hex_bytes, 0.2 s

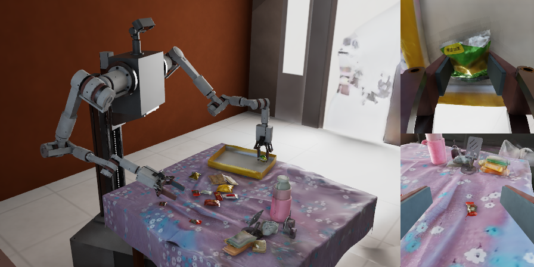R -82 766 1377, 88 35 -33, -34 -3 -94, 78. L 344 841 1902, 1 100 0, -87 1 50, 39. Camera 884, 0 34 94, 100 0 0

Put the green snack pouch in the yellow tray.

80080080080080080000F80B8068078008008008C4
